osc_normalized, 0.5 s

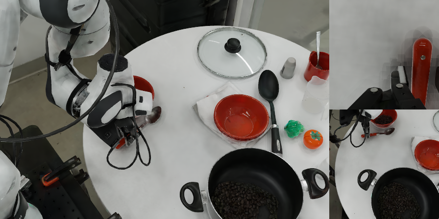R 382 115 17, 0 0 -100, -12 99 0, 35. Camera 68 -480 1072, 36 46 -81, 79 -62 0

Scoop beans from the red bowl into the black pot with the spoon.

[0.000, 0.004, 0.000, 0.001, 0.001, -0.010, 1.00]
